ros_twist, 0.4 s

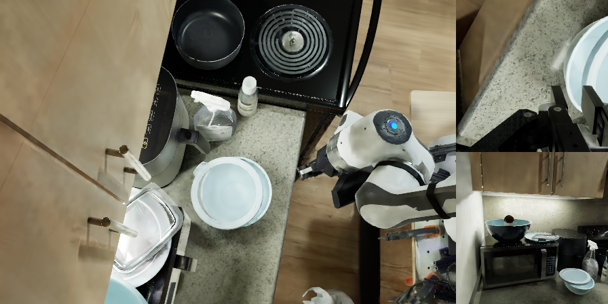R 431 -83 221, 32 9 -94, 86 39 33, 20. Camera 604 160 1508, 1 -22 -98, -100 -4 -1

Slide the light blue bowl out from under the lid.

twist: {linear: {x: 0.054, y: 0.000, z: -0.103}, angular: {x: 0.09, y: -0.01, z: -0.26}}
gripper: {position: 0.021}
